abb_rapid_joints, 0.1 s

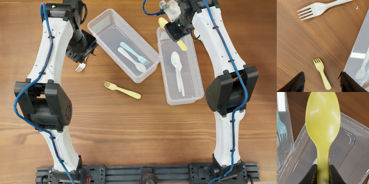R joints 15 132 133 -75 -5 -19, 484 -109 153, 21 15 -96, 56 -83 -1, 13. L joints -6 119 113 -83 4 -55, 404 206 145, 0 -8 -100, 78 -62 5, 41. Camera 21 29 903, 31 0 -95, -2 -100 0
T_ROB_R: MoveAbsJ [15.4,132.1,132.6,-75.4,-5.0,-19.1], vmax, fine, tool0;
T_ROB_R: g_MoveTo 13.2;
T_ROB_L: MoveAbsJ [-5.6,119.4,113.4,-82.7,4.4,-54.9], vmax, fine, tool0;
T_ROB_L: g_MoveTo 41.3;

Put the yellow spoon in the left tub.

T_ROB_R: MoveAbsJ [20.5,131.3,137.5,-77.0,-4.5,-15.6], vmax, fine, tool0;
T_ROB_R: g_MoveTo 0.0;
T_ROB_L: MoveAbsJ [0.0,113.3,106.5,-81.1,2.4,-50.4], vmax, fine, tool0;
T_ROB_L: g_MoveTo 42.5;
